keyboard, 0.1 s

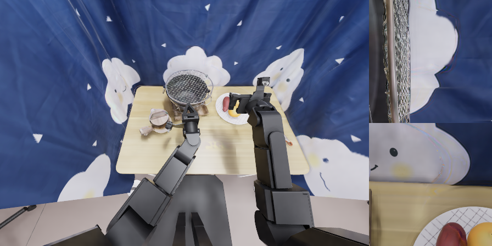R 245 377 339, -3 36 93, 100 0 4, 99. L 17 436 317, -8 -3 100, 1 -100 -3, 25. Base. Camera 638, 0 88 48, 100 0 0

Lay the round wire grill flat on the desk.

L> d4 f4 w1 q1 j1 z2
